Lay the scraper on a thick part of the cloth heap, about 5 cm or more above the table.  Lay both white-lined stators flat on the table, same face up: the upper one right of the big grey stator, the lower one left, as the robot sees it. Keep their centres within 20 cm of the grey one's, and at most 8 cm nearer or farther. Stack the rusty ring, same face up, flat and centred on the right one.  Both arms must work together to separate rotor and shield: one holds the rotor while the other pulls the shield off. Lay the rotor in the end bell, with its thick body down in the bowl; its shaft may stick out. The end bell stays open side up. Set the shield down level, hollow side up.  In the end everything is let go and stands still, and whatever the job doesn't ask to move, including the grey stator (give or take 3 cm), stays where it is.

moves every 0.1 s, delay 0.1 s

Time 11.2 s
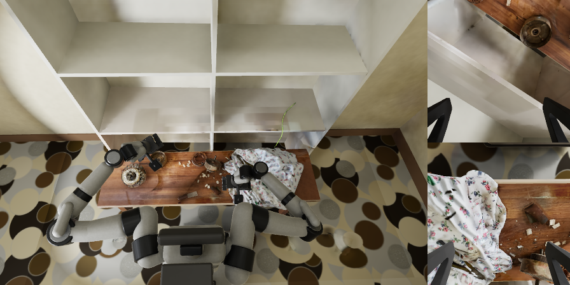C559 R531794359498600500400498497089e593736300 L432749394513584553419539457089e380712291

L478523502493487501500e503477501
L479519498494487502500e503479499
L478513498496487501500e505468497
L475516495495487501500e508455496
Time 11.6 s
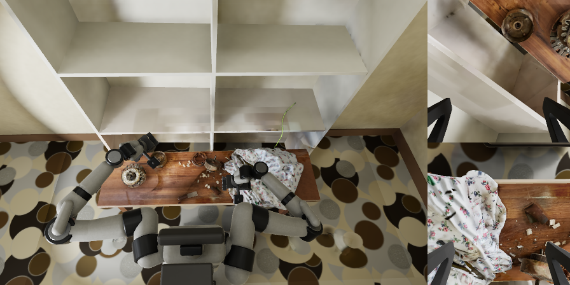C559 R531794359498600500400498497089e593736300 L423755395501588548426533442089e380710291

L476515493496488501500e510439495
L474522490494487501500e512424495
L476518489495488500500e514410496
L477519488495490501500e515397498
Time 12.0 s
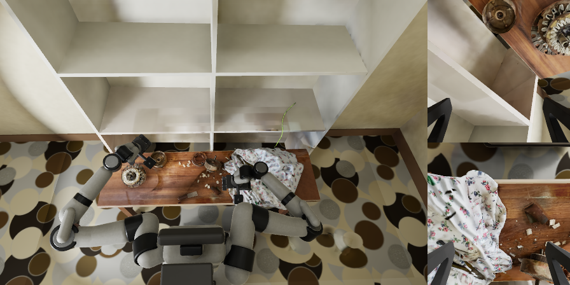C559 R531794359498600500400498497089e593736300 L414757393491588546435530430089e380720288

L480521486495491500500e516387499
L484506491499492501500e517377501
L486501494499493501500e518367505
L491516491495495500500e517363509
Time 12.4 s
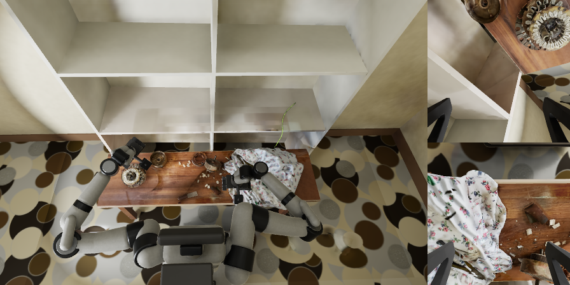C559 R531794359498600500400498497089e593736300 L406760390484589543443527423089e380725284

L496507494e517360509
L497499500e517357512
Le517356513
Le517356513
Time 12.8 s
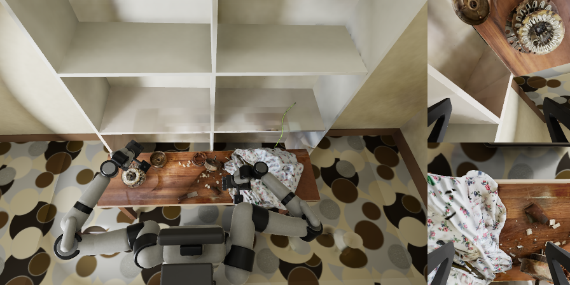C559 R531794359498600500400498497089e593736300 L404763388483590540445525420089e381727283

L502502498e517356513
Le517356513
L503501499e517356513
Le516355513
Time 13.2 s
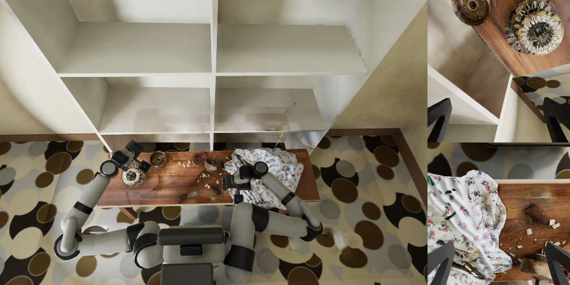C559 R531794359498600500400498497089e593736300 L404763388483590539445525420089e381727282

L502501499e517356513
Le516356513
L502502499e517356513
Le516355513
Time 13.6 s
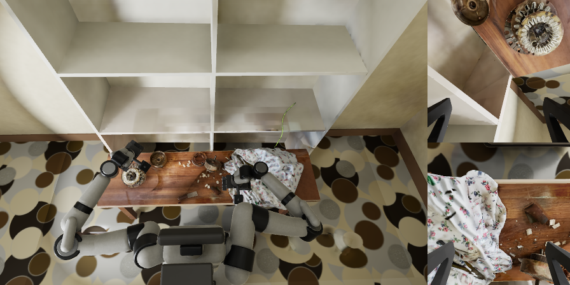C559 R531794359498600500400498497089e593736300 L404763388483590539446525420089e381727282

L502500499e517356513
L499498501e516356513
L502501499e517356513
Le516355513
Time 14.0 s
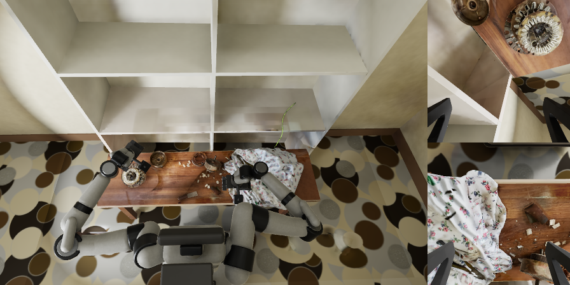C559 R531794359498600500400498497089e593736300 L404763388483590539446525420089e381727282

L503501499e517356513
L499499501e516356513
L502501500e516355513
L499498501e516355513
